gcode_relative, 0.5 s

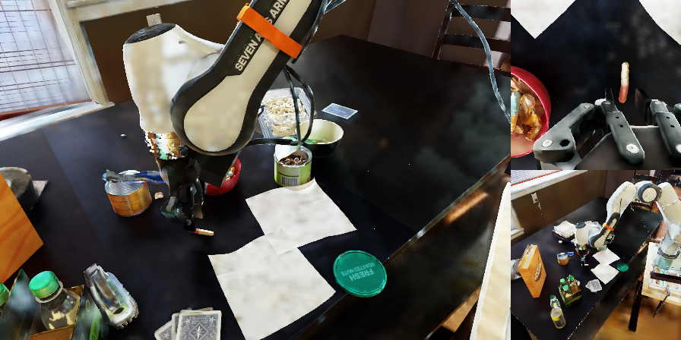R 592 201 35, -1 -1 -100, -32 95 -1, 32. Camera 219 491 493, 48 -63 -61, -82 -58 -4

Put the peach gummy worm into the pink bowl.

G91 G1 X-6.4 Y-2.2 Z-12.5 A0.2 B0.1 C-0.3 S31.9
